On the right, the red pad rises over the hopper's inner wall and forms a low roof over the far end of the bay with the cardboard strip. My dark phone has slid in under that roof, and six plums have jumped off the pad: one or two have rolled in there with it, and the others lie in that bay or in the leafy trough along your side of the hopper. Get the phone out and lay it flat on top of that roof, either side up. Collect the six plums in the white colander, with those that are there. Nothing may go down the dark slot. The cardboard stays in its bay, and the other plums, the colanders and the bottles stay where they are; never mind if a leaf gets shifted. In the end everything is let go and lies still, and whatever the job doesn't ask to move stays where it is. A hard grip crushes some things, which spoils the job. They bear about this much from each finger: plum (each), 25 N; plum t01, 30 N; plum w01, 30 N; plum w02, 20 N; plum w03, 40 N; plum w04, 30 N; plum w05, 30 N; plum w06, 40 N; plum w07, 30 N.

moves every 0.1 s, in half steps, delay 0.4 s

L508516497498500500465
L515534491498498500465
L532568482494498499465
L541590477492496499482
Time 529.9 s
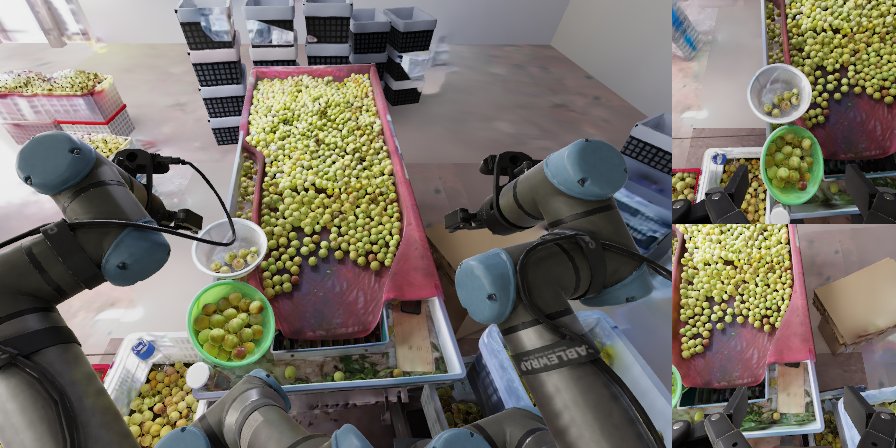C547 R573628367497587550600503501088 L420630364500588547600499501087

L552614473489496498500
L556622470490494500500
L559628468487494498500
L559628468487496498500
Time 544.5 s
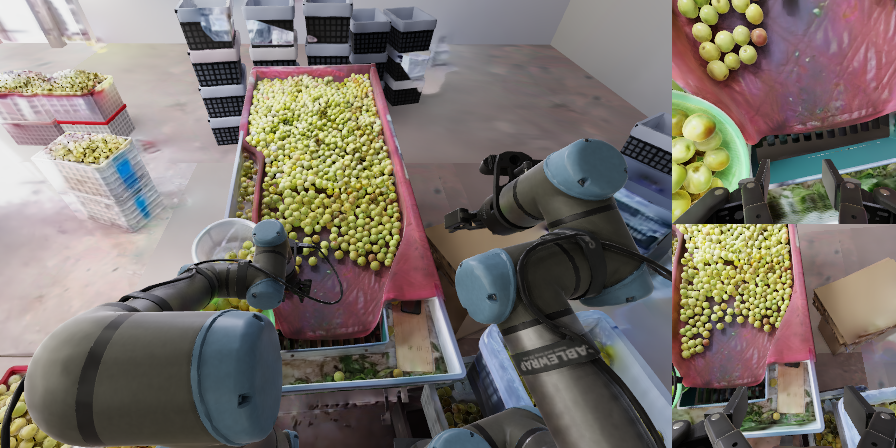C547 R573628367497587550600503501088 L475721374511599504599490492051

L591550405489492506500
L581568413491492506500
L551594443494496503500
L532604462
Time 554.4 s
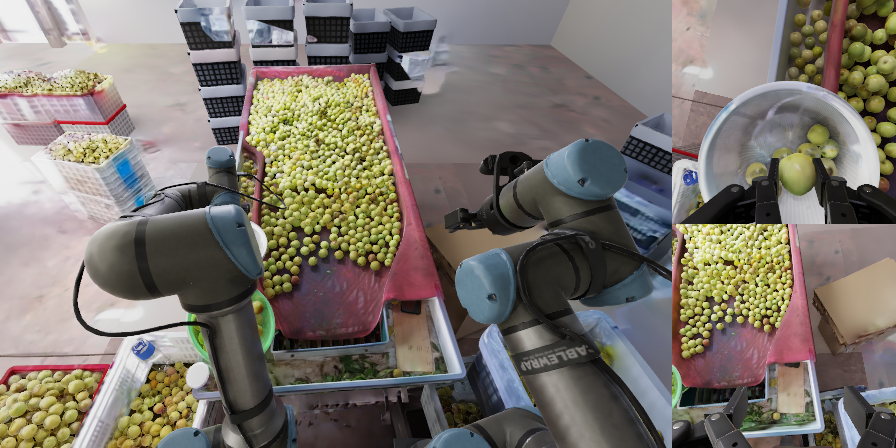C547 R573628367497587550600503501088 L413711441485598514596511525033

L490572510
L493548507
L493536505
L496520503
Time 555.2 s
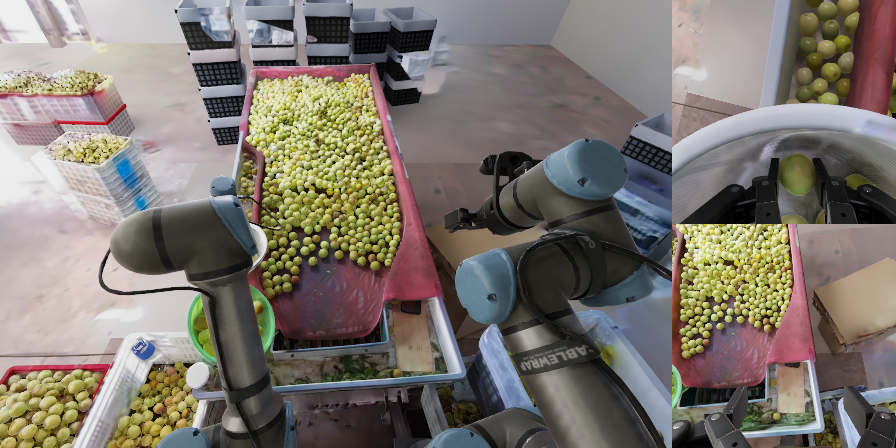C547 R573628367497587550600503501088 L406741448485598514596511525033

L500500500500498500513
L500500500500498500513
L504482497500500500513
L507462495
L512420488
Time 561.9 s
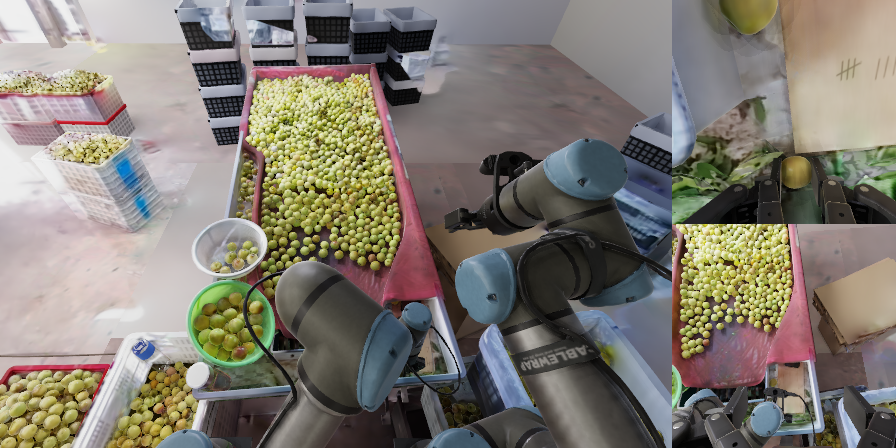C547 R573628367497587550600503501088 L556773341500599490599499487029

L500392514
L500396514
L502420510
L501442508
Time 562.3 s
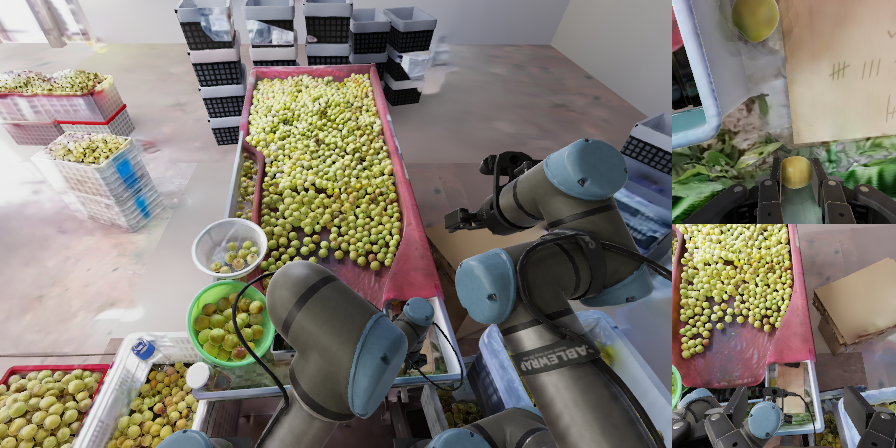C547 R573628367497587550600503501088 L556764342500599489599499487029

L501474504
L501488504
hold
hold
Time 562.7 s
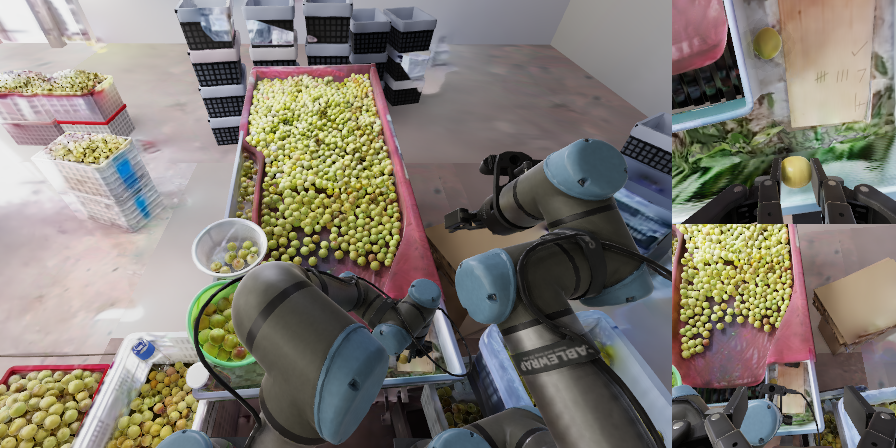C547 R573628367497587550600503501088 L556748344500599490599499487029

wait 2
L496480503
L495462507
L470436527502496502500
L449426543504492501500
L409436564509488505500
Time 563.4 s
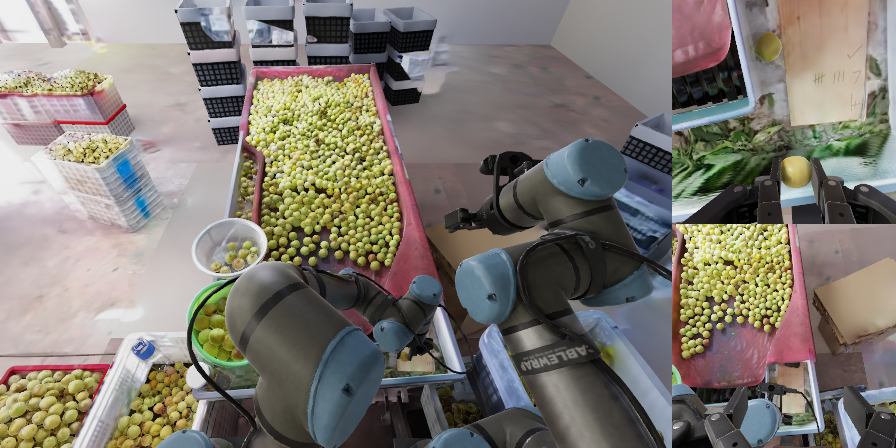C547 R573628367497587550600503501088 L556745344500599490599499487029

L390454571511486504500
L373470578511484506500
L374470580511484504500
L374472580511484506500
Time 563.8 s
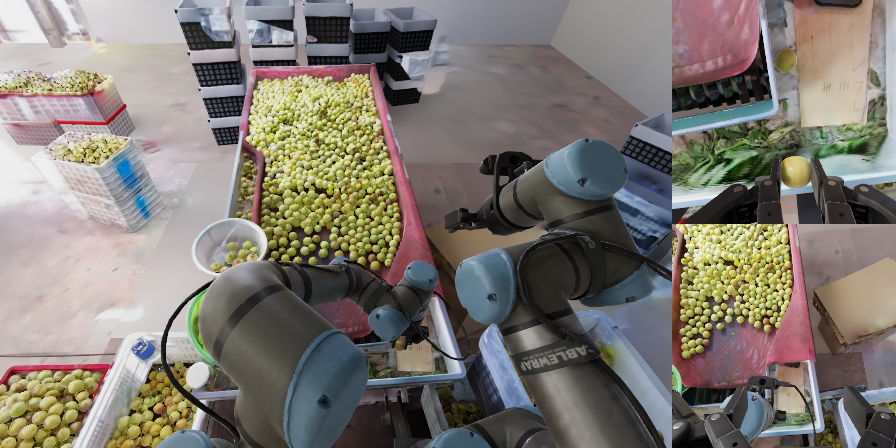C547 R573628367497587550600503501088 L550734350499600491600500491029

L376472580511484506500
L376472580511484506500
L374474580511484506500
L374474580511484506500
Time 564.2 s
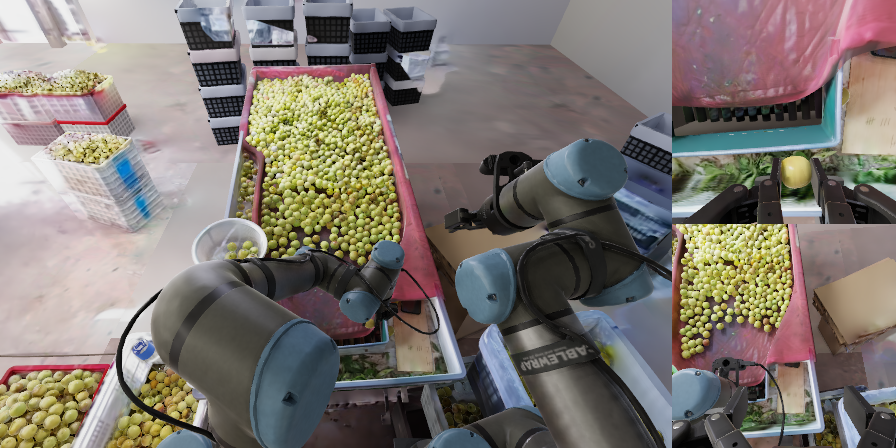C547 R573628367497587550600503501088 L527728364496600498600504500029

L374474580511484506500
L376472580511484504500
L374472580511484504500
L374472580511484506500
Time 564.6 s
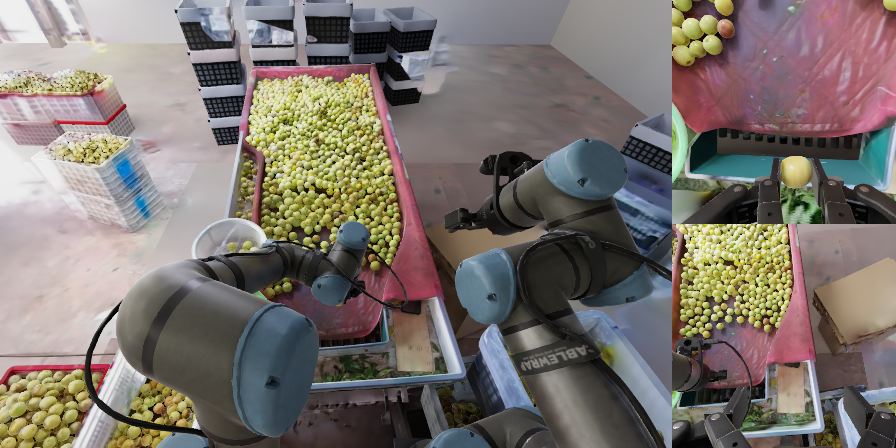C547 R573628367497587550600503501088 L504723379492600504599508511029

L374472582511484506500
L376472580511484506500
L374474580509484507500
L374474580509484507500
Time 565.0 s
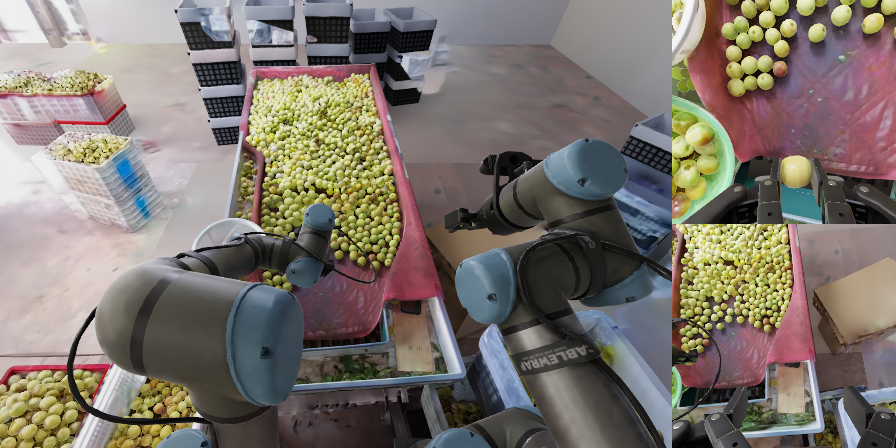C547 R573628367497587550600503501088 L481718394488599510597510522029

L374474582511484506500
L376474580511484506500
L374474580511484506500
L374476580511484506500
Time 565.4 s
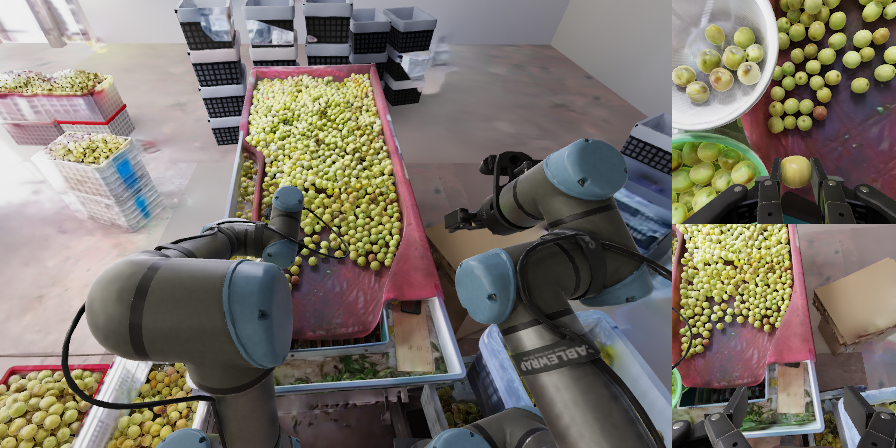C547 R573628367497587550600503501088 L458713409482597515594512532029

L374478580511484506500
L381504577509486505500
L387528574507488505500
L409576562505492503500
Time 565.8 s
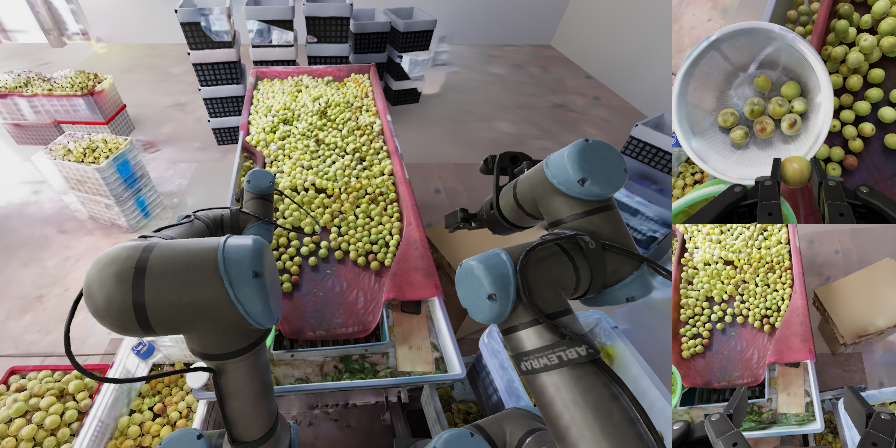C547 R573628367497587550600503501088 L435708424477595520589513543029

L426604555504496501500
L450620539
L459612533
L475588522
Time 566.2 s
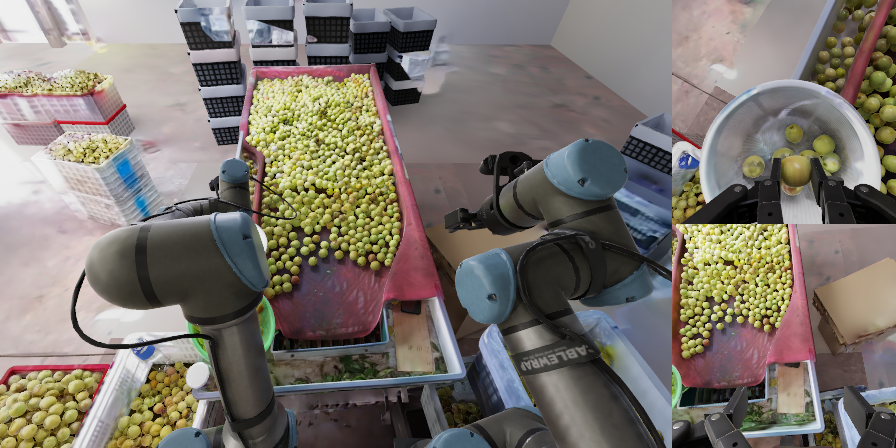C547 R573628367497587550600503501088 L413710438472593523585513551029

L481568517
L488544510
L489536508
L495518505
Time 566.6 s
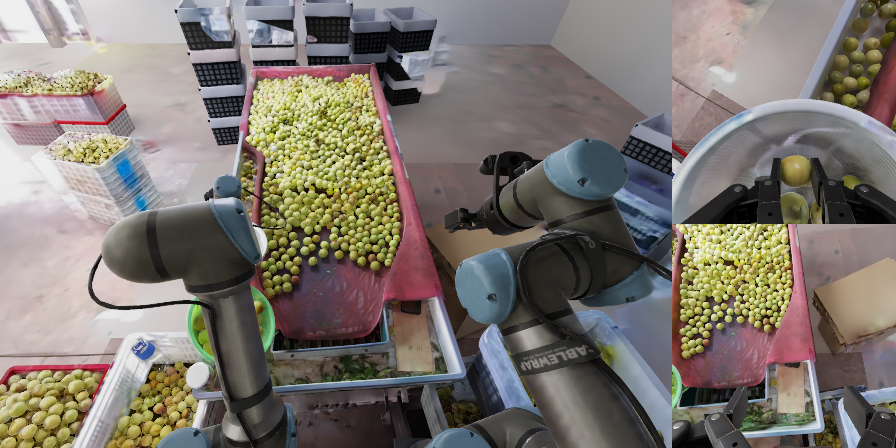C547 R573628367497587550600503501088 L403730445471593524584513552029

L498508502
hold
hold
R503518506495500495465 L500500500500500500515
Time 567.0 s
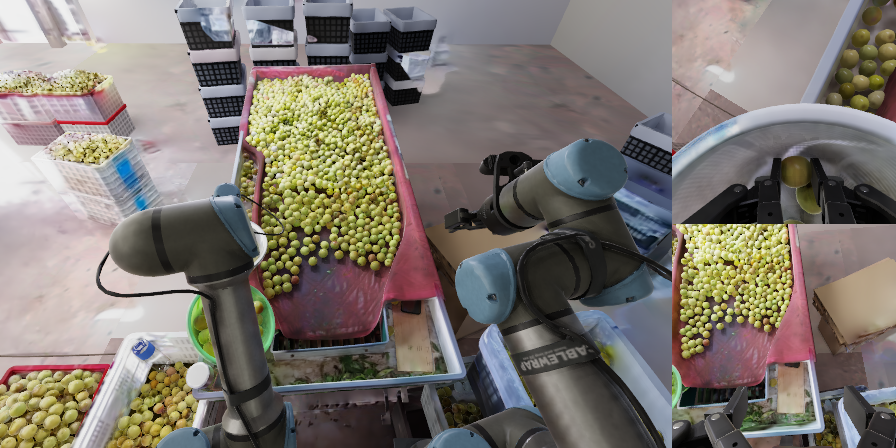C547 R573628367497587550600503501088 L401738447471593524584513552029

R504534513492502489465 L500500500500500500515
R512578524481504473465 L507482495500500500515
R518606532473504462481 L512464490
R526626532467502449500 L525424480
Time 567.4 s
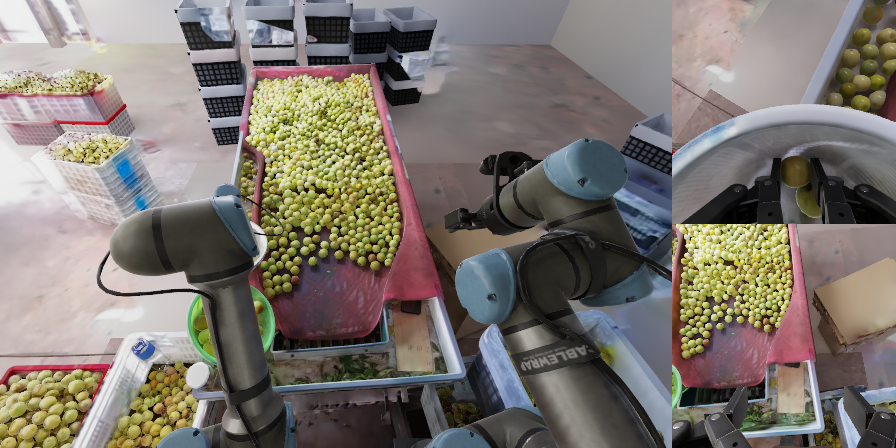C547 R573628367497587549600503501087 L401738447471593524584513552030

R529626529468502445500 L532396474
R537618524470498432500 L540370461500502500500
R542610523473496425500 L539364453502504500500
R546586523480488416500 L533366433502510498500
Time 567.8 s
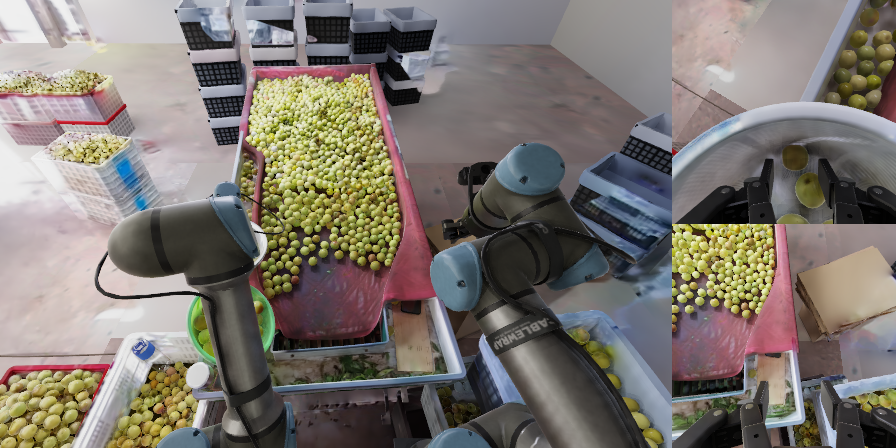C547 R576642371514591538599485499052 L402734446472593524584512552044

R547568525485484411500 L529372420504514497500
R541536527493476412500 L522382405506518497500
R534516533497472413500 L517386400508520497500
R523492539505462420500 L515390396506522497500
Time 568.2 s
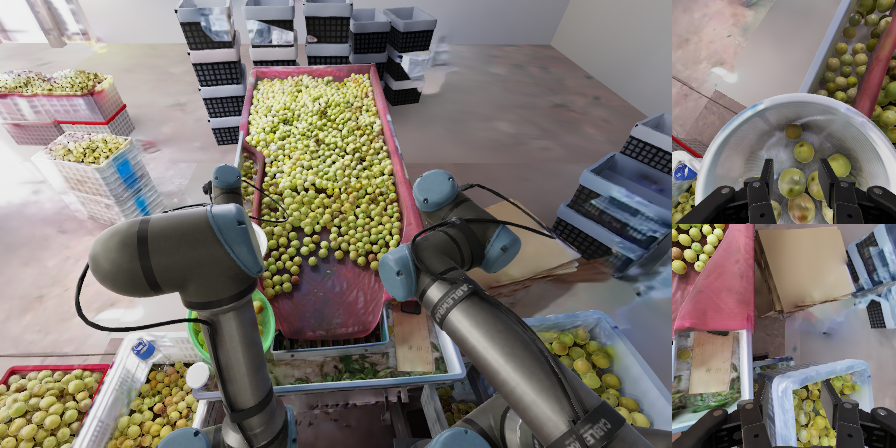C547 R583663376553582522583445507052 L408712439472593525585512551044

R516480546509456421500 L515390396506522497500
R506468548513444433500 L517390396506522497500
R500466551514438441500 L514390394507522495500
R503476542507432458500 L516390394507522495500
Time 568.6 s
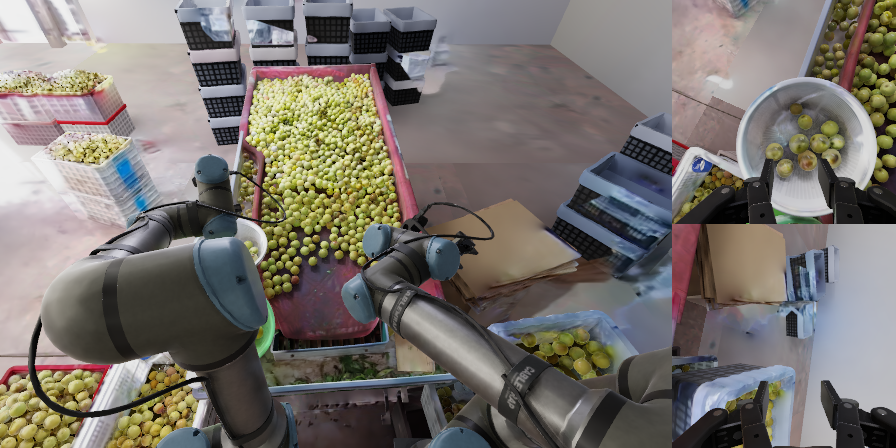C547 R590670381585543531539410519052 L412690422477592531591509541044

R508490535499430472500 L514390394508522497500
R516522520483436493500 L517390396506522497500
R518540511470444505500 L515392396506522497500
R512572498456456518500 L515392398507520495500
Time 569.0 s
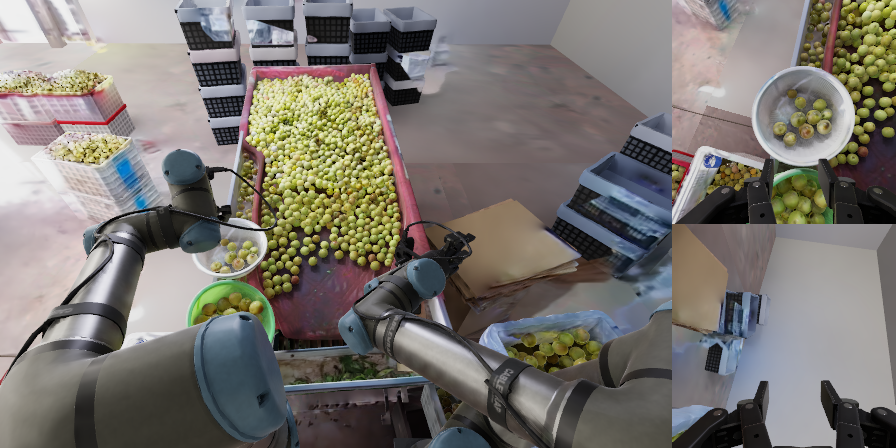C547 R592664390578503562491402517052 L415670402485592537596505528044

R507586491447462523500 L515392398508520497500
R493602483440472528500 L513404411506518497500
R486606480438476529500 L511418423506516499500
R471608474440482528500 L507444448504512497500
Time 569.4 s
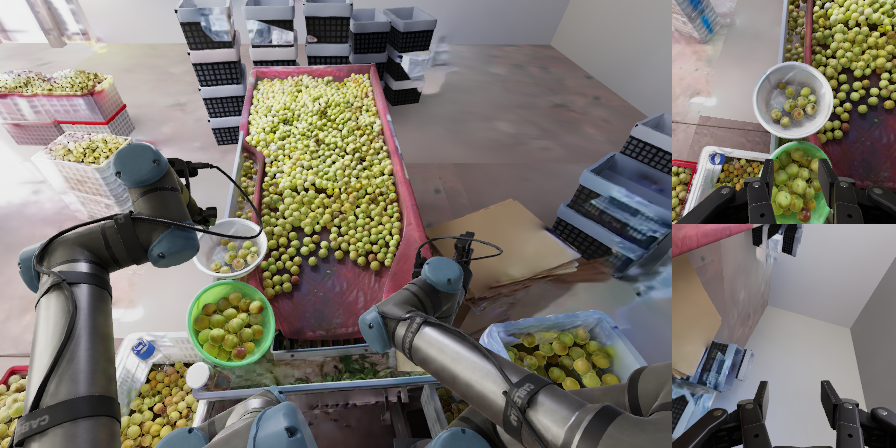C547 R594669394548509587479405522052 L418650383492590542599502514044

R466608469440484530500 L506460462504508499500
R456606467443486532500 L503484483
R454602465443486534500 L503492491
R443600465443488536500
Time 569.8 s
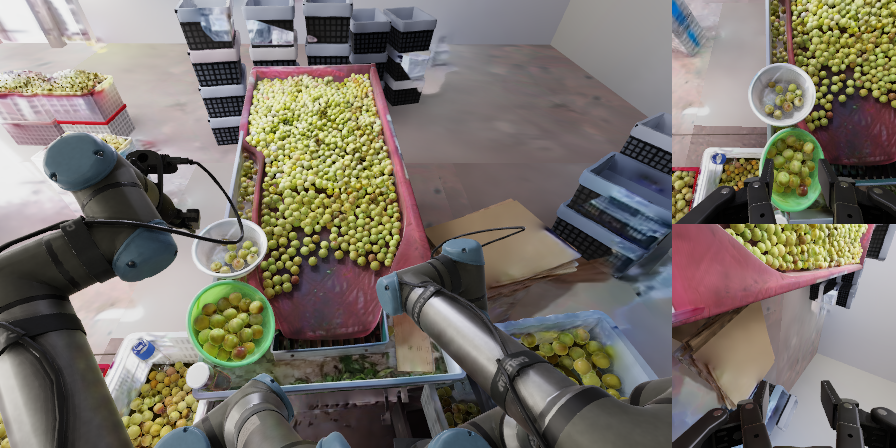C547 R593687391527548583487416553052 L420633367499589546600499503044

R439600464443488536500
R433602465446490538500
R431600467448490539500
R430602471454494540500
